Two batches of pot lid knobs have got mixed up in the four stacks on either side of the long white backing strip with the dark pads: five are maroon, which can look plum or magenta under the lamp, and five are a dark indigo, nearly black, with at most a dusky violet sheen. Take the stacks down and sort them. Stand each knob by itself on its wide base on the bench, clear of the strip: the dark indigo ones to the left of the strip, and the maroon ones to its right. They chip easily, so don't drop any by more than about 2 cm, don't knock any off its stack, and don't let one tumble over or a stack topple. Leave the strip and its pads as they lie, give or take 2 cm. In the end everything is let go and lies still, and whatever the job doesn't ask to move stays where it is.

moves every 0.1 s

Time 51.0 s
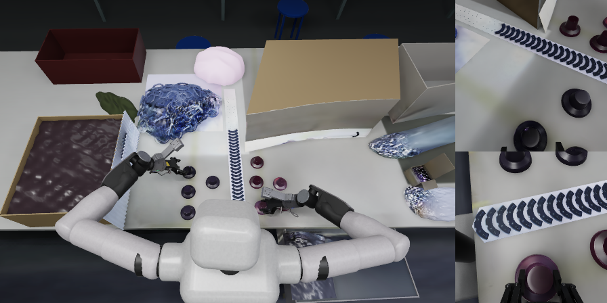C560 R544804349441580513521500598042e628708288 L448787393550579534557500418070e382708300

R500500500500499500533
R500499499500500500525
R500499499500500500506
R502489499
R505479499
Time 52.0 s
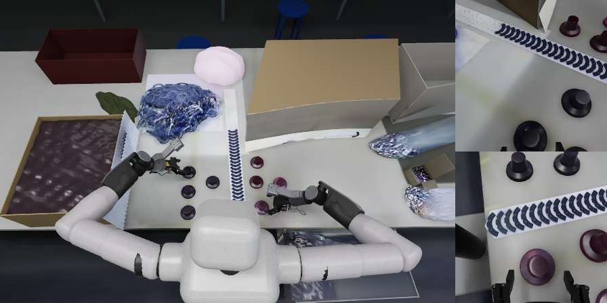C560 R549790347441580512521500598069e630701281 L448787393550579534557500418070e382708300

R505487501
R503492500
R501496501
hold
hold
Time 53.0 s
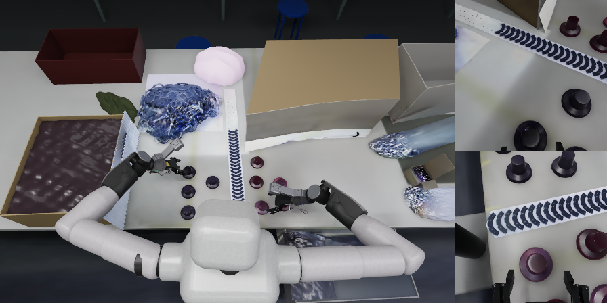C560 R550788347441580513521500598069e630700279 L448787393550579534557500418070e382708300

hold
hold
hold
hold
hold
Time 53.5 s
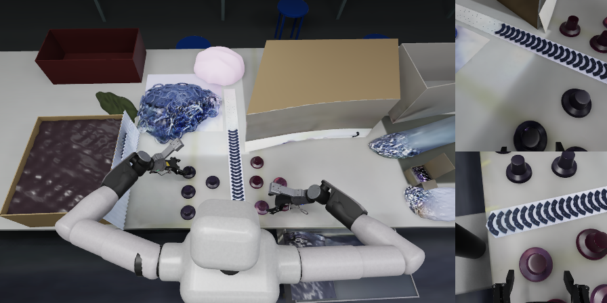C560 R550788348441580513521500598069e630700279 L448787393550579534557500418070e382708300

done
